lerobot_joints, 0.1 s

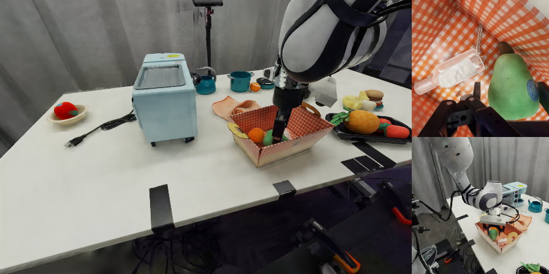R joints -2 9 5 -146 -4 153 -31, 439 22 54, -6 -2 -100, -61 79 2, 68. Camera 147 383 393, 72 -28 -63, -39 -92 -4
{"j1.pos": -1.8, "j2.pos": 9.5, "j3.pos": 4.6, "j4.pos": -146.0, "j5.pos": -3.9, "j6.pos": 152.5, "j7.pos": -31.1, "grip.pos": 77}

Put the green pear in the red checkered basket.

{"j1.pos": -1.8, "j2.pos": 9.1, "j3.pos": 4.6, "j4.pos": -146.2, "j5.pos": -3.8, "j6.pos": 152.4, "j7.pos": -31.1, "grip.pos": 77}
